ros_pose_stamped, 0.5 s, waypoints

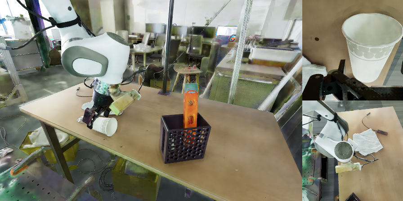R 397 54 45, -4 35 -94, -100 -8 2, 88. Camera 65 -371 401, 78 43 -45, 50 -87 2
pose: {position: {x: 0.3969, y: 0.0539, z: 0.0449}, orientation: {x: -0.723, y: 0.667, z: 0.138, w: 0.116}}
gripper: {position: 0.0876}

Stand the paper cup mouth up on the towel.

pose: {position: {x: 0.4049, y: 0.0559, z: 0.0421}, orientation: {x: -0.726, y: 0.659, z: 0.148, w: 0.130}}
gripper: {position: 0.0872}
